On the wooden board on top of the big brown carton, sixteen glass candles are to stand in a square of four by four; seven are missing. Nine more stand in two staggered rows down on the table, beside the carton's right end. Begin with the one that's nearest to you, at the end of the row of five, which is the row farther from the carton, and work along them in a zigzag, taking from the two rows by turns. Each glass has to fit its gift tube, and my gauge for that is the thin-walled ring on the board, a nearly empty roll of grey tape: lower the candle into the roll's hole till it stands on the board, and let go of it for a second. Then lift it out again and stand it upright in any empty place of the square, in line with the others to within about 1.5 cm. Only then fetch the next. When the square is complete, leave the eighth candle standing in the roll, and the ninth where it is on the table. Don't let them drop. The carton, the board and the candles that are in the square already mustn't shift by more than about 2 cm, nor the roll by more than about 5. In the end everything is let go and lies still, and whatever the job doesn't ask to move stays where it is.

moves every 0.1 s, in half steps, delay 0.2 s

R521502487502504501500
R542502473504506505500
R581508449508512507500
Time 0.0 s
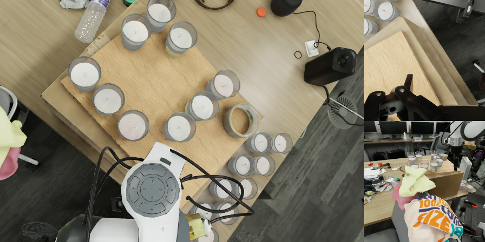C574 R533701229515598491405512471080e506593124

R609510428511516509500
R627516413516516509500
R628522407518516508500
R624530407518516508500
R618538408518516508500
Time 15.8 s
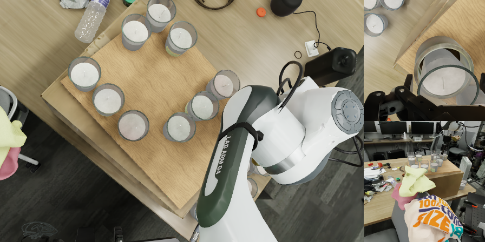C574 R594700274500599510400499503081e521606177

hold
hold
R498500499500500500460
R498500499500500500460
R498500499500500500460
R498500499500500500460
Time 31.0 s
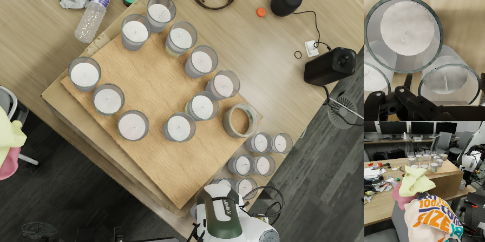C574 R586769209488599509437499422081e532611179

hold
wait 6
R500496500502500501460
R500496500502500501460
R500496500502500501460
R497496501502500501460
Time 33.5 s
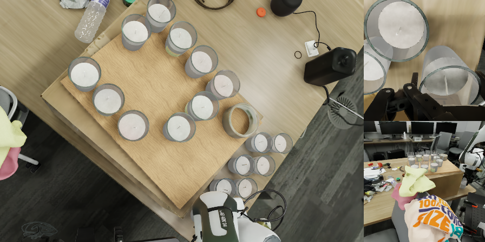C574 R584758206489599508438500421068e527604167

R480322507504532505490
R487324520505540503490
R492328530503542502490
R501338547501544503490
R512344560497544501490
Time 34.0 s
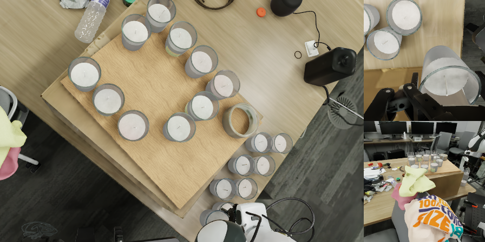C574 R582727209490599512426501432068e518594140

R523356577496544500490
R531366588491544500490
R533382601489544499490
R535394614489544499490
R537410631488544500490
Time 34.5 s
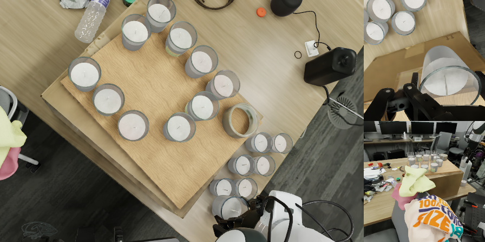C574 R583698223492598518411502454068e514593130

R538424645490544501490
R539442659489544503490
R540456669489544503490
R541474672489544503490
R541490672490542501490
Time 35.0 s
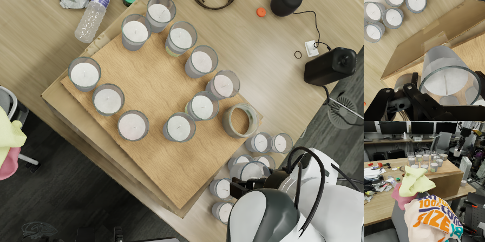C574 R587680246497598520402501478068e515594142

R539510655488538500490
R536526640488532500490
R528538601490522501490
R521544569491514500490
R513536542493510501490
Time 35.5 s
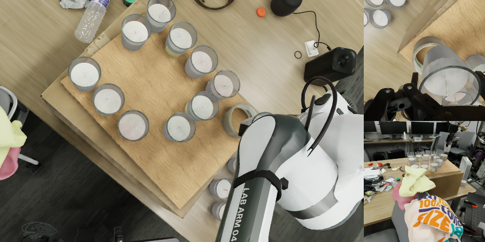C574 R592679270500598519400500499068e519598162

R508522527493508501490
R505512519496506500490
R505508516496504500490
R503510515
R503510515496504500490
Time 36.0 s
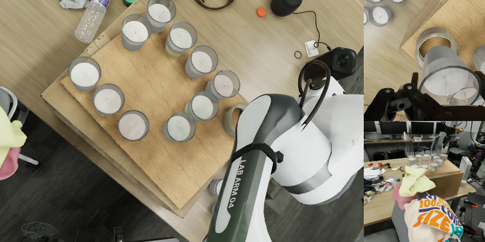C574 R593682273500599517400500501068e520601169

R504512514
R502510513
R502506508
R501502503
hold
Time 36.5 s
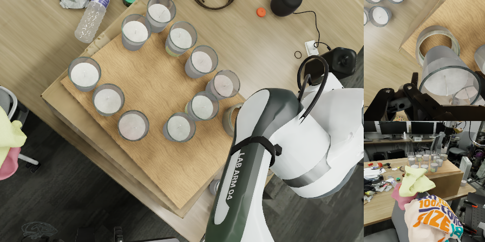C574 R593684275501599515400500502068e521602171

R500496496
R500496496
R497498496
R497498496
R497500498
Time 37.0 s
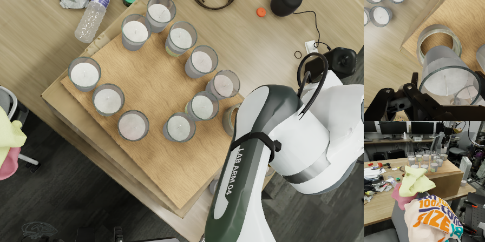C574 R594684275501599515400500503068e521603172

R497500498
R497500496
R497500496
R499516497
R502534501
R502552501
R505566503
R507570504
R505570503
R503560502
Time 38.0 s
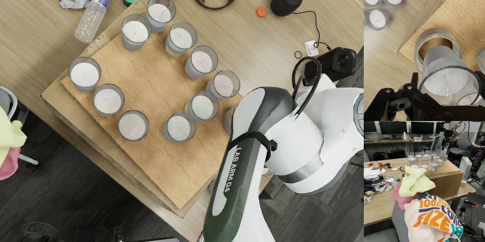C574 R593690275500599514400499504068e521603173

R501552503
R501540503
R502534505
R502524505
R503516506
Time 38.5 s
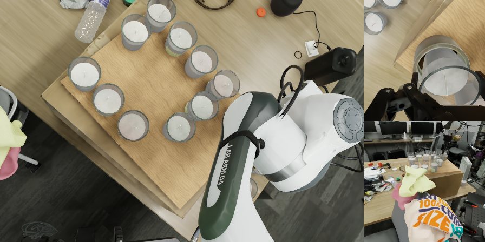C574 R593699274500599514400499504068e521604174

R503512506
R504510509
R504510509
R504510509
R503510506
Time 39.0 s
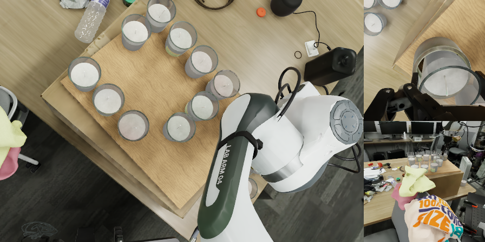C574 R593700274500599514400499504068e521604174

R503508504
R502504501
hold
hold
hold
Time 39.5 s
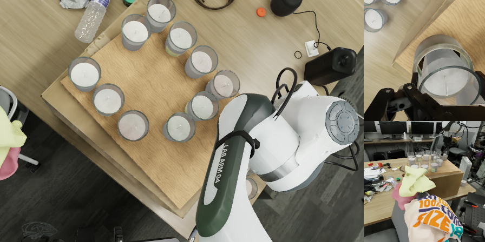C574 R593701275501599515400500502068e521605175

R501500498500500500514
R500498500500500500513
R500498500500500500513
R499498497500500500508
R497496496493500501500
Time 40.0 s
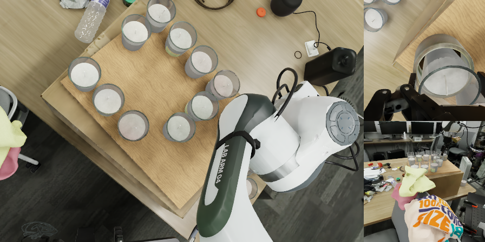C574 R593701275501599516400501503081e521605174

R497494496487500502500
R497494496487500502500
R502496497488500500500
R504502497489502499500
R505506496489502499500
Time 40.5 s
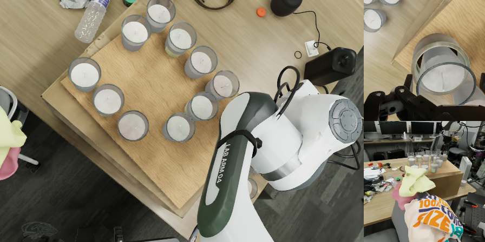C574 R592699275499599514400499502081e521605175

R506508494490502497500
R507506495492502498500
R506504497492504498500
R505502498494504499500
hold
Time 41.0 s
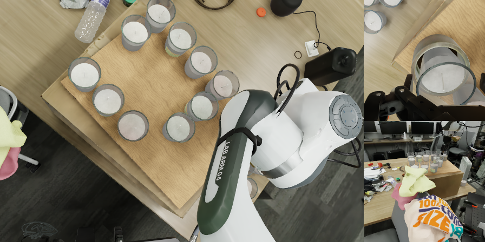C574 R593700274500599512400499502081e521605176

hold
hold
hold
hold
hold
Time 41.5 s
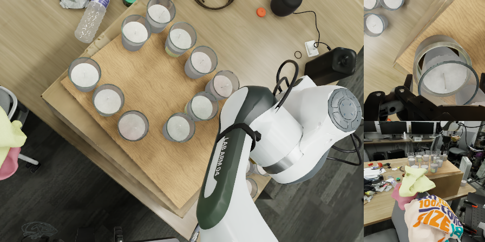C574 R593700274500600510400500503081e522606177

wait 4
R496500500502498501460
R496500500502498501460
R496500500502498501460
R496500500502498501460
R497500498502498501460
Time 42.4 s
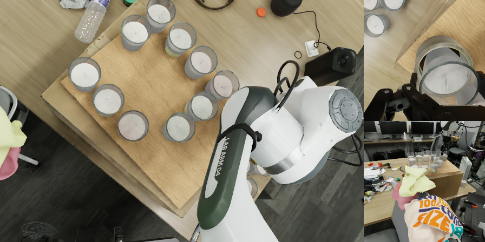C574 R593700274500600510400500503068e522606177

R497500498502498501460
R497500498502498501460
hold
hold
hold
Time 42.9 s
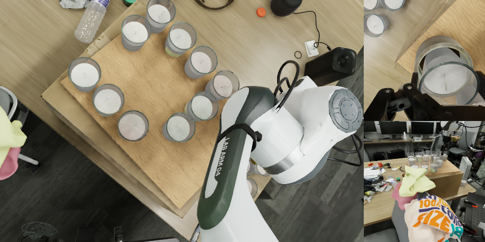C574 R593700274500600510400500503068e522606177

hold
R497478498
R497458498
R496428500
R496402500
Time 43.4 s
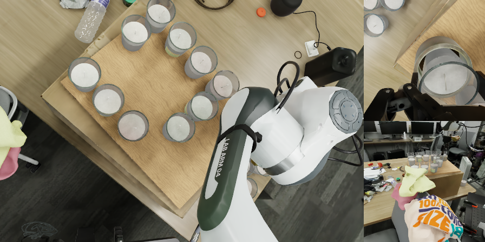C574 R593700274500600510400500502068e522605176

R488374509
R480356519
R450368541497502496490
R427388557497504494490
R405420575495506493490
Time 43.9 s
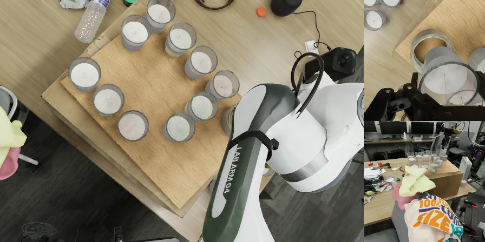C574 R588681275497599513400497500068e520603172

R393446584493506492490
R389466587492506493490
R391478588494506494490
R398490592495506493490
R400498596495508493490
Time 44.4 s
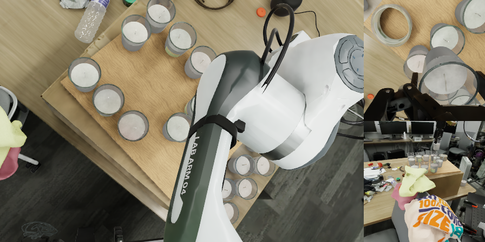C574 R565670288496599512400496500068e515603173

R407504592495508493490
R411508590495508493490
R428510579496506491490
R440510570496506491490
R462510552496506491490
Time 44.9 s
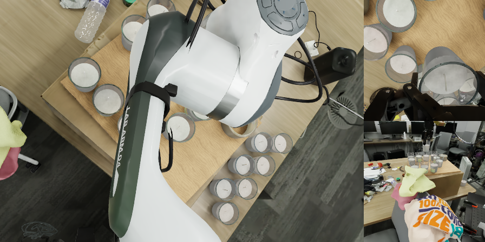C574 R543672303497599512400497500068e510606180

R478510538497508494490
R495504525497508494490
R505498519497506494490
R509494517498506495490
R510492515498506495490
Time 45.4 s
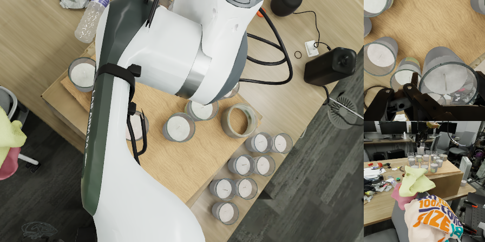C574 R536675307497599511400497500068e508609185

R510492515498506495490
R510492515498506495490
R508492514498504495490
R507494513
R506494510
R504496505
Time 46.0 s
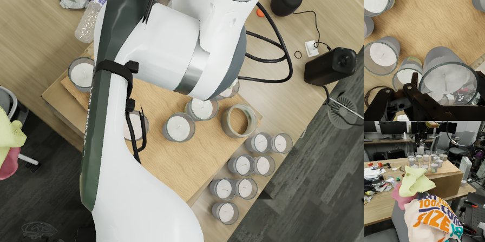C574 R537674309500599510400499502068e508610186

R503496502
hold
hold
R497500498
R497502498
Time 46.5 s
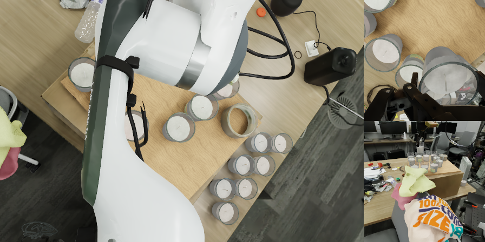C574 R538674310500599510400500503068e509611187

R497502496
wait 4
R500518500
R500536504
R499552506
R500564509
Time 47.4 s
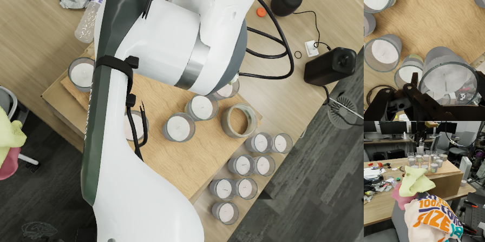C574 R538675309500600509400500503068e509611187

R500568509
R500568509
R499566506
R499562506
R496558503
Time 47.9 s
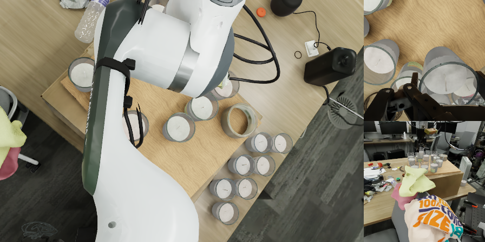C574 R538687310500600508400500503068e508612188

R497556501
R496548500
R497542498
R496532500
R496524500
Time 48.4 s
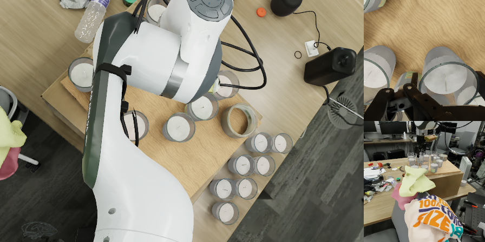C574 R538698309501600508400500504068e508613189

R496514503
R495508504
R495504504
R495504504
R495504504
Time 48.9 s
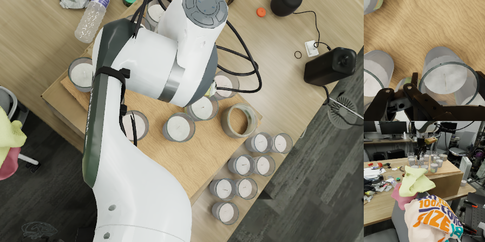C574 R538700308501600508400500504068e508613189

R495504504
R496504503
R496502500
R497502498
R497502498
R497502498
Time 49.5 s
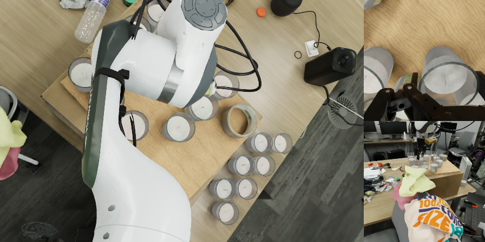C574 R538700309501599510400501502068e508612189

R497502498
R495502497
R495502497
R495502497500502500514
R497502498500502500513
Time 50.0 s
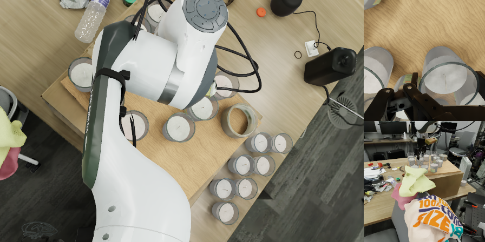C574 R538700309500599511400500502068e508612189

R497502498497502501513
R501500498498502499508
R506496501
R511494501
R511494501
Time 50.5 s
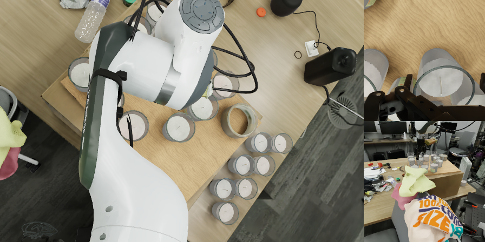C574 R536701309500599510400499502081e507612189

R509496500
R506496501
R505496503
R503496502
R504478500
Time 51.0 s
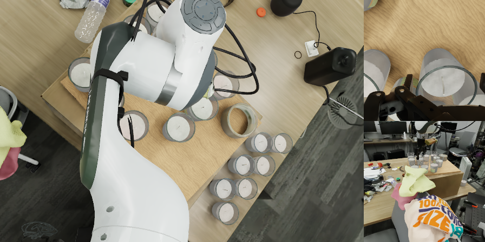C574 R537701309500599510400499503081e507612188

R504460497
R503434495
R504414493
R528416458
R552426424
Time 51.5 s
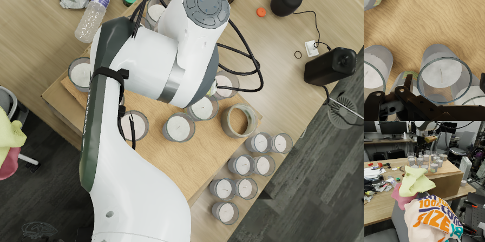C574 R537693309500599511400500503081e508610186

R573452390
R583474365
R582496354498494503500
R577508351501492503500
R574518356501492503500
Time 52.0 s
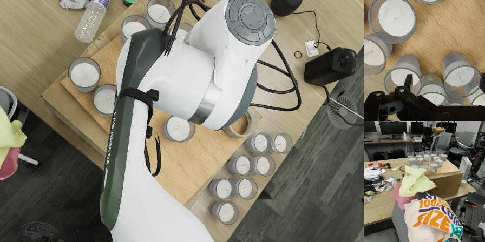C574 R551682294502600509400501506081e510604175

R570524358503492502500
R571530361504492500500
R570534363504492500500
R569540365504492500500
R569544369504492500500
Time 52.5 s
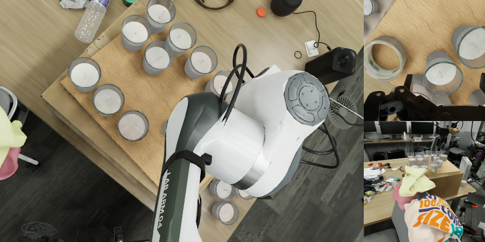C574 R569685268501600508400500506081e514597159

R570552372504492500500
R570558376505492498500
R569566381505492498500
R567572384505492498500
R566580390505492498500
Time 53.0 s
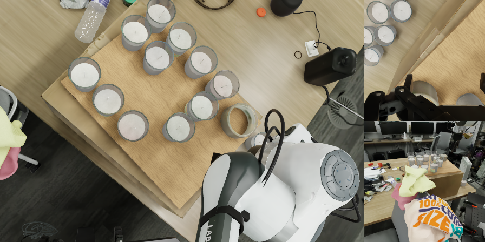C574 R585694244500600508400500506081e516594148

R566588395505492498500
R563598405505492498500
R561608412505494498500
R556622426505494498500
R555634435503494499500
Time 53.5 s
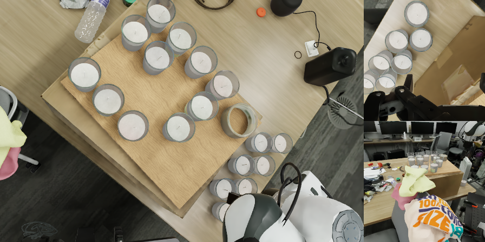C574 R598710223500600509400499505081e519595146

R550646448
R548654456
R540656465
R533654475498496495500
R520638484498496495500
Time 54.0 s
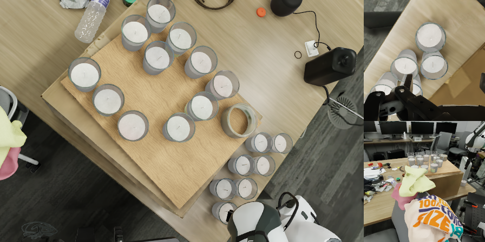C574 R605734212498599511400498504081e524599158

R510620490
R505590491
R502566492
R505536496
R507518499
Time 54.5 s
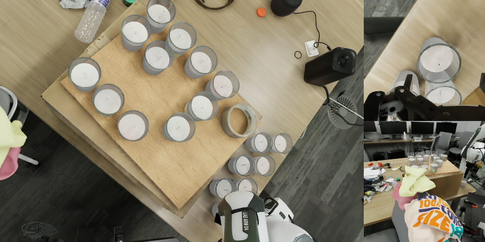C574 R605755208499600509400499504081e531606172

R511508501
R511504501
R511504501
R510504503
R508504502
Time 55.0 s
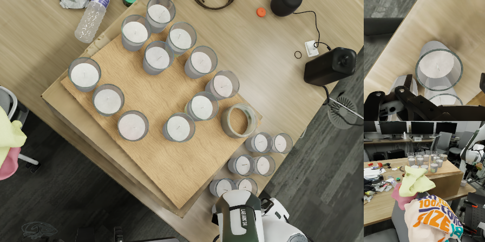C574 R605757208499600509400499503081e532608174

R504504500
R503504499
hold
hold
hold
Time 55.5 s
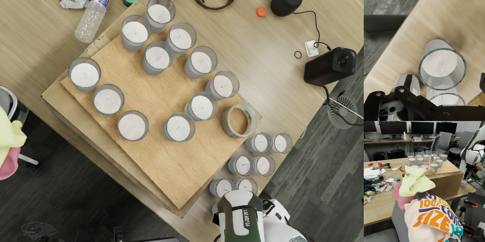C574 R606757208500599510400500503081e533608174

hold
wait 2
R505512503
R511524504
R510538503
R509546500
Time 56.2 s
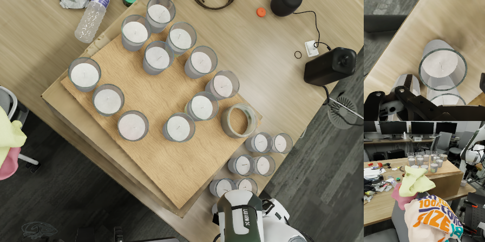C574 R606758209500599511400500503081e534609175

R505548498
R504544497
R499536497
R496528495
R497516496
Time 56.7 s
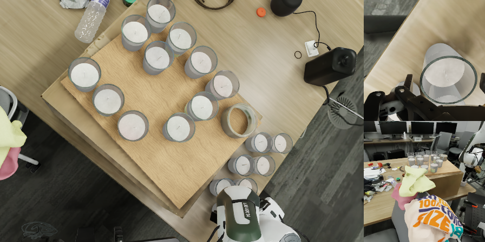C574 R606767208500599510400500503081e537613178

R499506497
hold
hold
hold
hold
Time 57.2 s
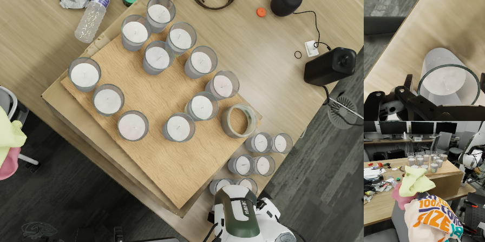C574 R606768208500600510400500503081e538615179

hold
R499498502500500500460
R499498502500500500460
R497498501500500500460
R497498501500500500460
R498498499500500500460
R498498499500500500460
